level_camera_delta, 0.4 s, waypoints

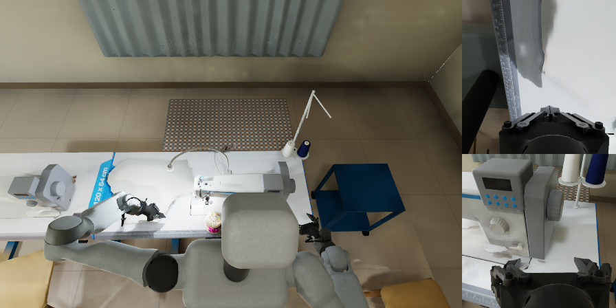R 356 1237 411, -23 62 75, 96 1 29, 89. L -331 1366 444, 49 87 2, -6 1 100, 2. Camera 1414, 2 85 53, 100 -2 0

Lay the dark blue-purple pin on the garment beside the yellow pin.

L451495499499448501498
